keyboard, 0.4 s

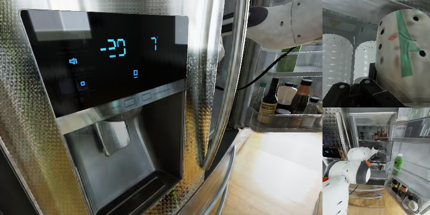R -20 228 785, -69 70 20, -28 1 -96, 66. Camera 498, -1 43 90, 100 3 0

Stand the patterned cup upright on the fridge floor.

> d1 r2 s1 x40
